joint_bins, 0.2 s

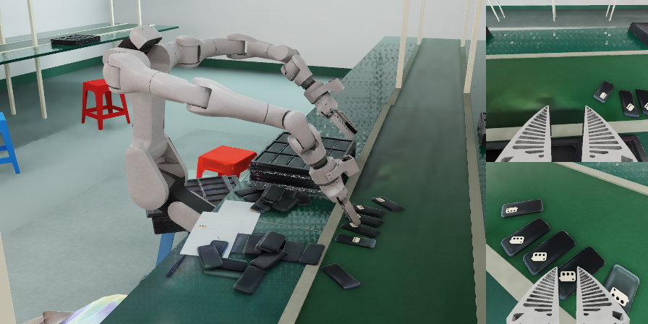R joints 0 -16 -107 -41 89 -41 13, 756 -66 29, 44 30 -85, 57 -82 0, 32. L joints -2 80 88 -110 -112 37 35, 675 336 193, 71 -4 -70, -6 -100 0, 60. Camera 953 -1671 799, -32 88 -34, 94 34 0

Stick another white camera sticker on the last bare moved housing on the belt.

127 130 127 132 127 129 130 55 128 128 128 128 128 128 128 128
